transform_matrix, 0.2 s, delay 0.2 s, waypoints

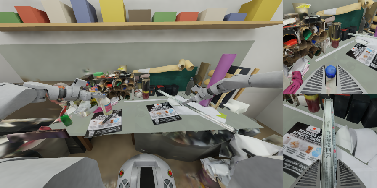R 521 -409 157, 49 34 -80, 56 -83 -1, 42. L 428 343 314, 71 -49 -51, -57 -82 0, 29. Base. Camera -122 25 651, 86 1 -51, 0 -100 -2
right matrix: 0.670 0.555 0.493 0.521 0.441 -0.832 0.337 -0.409 0.597 -0.008 -0.802 0.157; gripper: 0.042
left matrix: 0.422 -0.567 0.708 0.428 -0.288 -0.824 -0.488 0.343 0.860 0.002 -0.511 0.314; gripper: 0.029
base: 0.000 0.000 0.000

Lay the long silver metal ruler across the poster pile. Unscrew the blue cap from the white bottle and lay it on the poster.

right matrix: 0.652 0.583 0.485 0.521 0.464 -0.813 0.353 -0.389 0.600 -0.005 -0.800 0.152; gripper: 0.000
left matrix: 0.410 -0.595 0.691 0.433 -0.304 -0.804 -0.512 0.323 0.860 0.000 -0.510 0.309; gripper: 0.000
